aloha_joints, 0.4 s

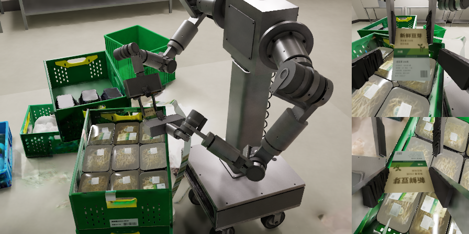R joints 144 -95 -96 -66 30 107 -58, 461 7 898, -5 57 -82, 100 9 0, 53. L joints 63 84 -69 -93 -58 65 43, 457 54 890, 11 -95 -30, -99 -11 -1, 76. Camera 869 1471 1905, -28 -77 -56, -94 34 0
[1.101, 1.472, -1.212, -1.620, -1.013, 1.139, 0.759, 0.79, 2.508, -1.657, -1.683, -1.145, 0.524, 1.868, -1.012, 0.56]

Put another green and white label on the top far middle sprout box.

[1.093, 1.495, -1.198, -1.587, -0.999, 1.123, 0.764, 0.62, 2.508, -1.656, -1.683, -1.145, 0.524, 1.868, -1.012, 0.49]
